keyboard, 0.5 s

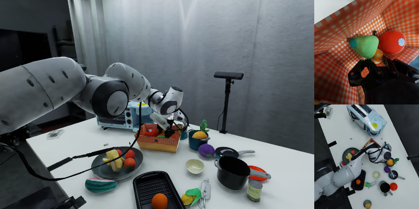R 12 464 894, -25 93 25, -62 -36 70, 46. Camera 499, -1 27 96, 100 5 0

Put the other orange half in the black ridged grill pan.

> d5 r13 w6 x41
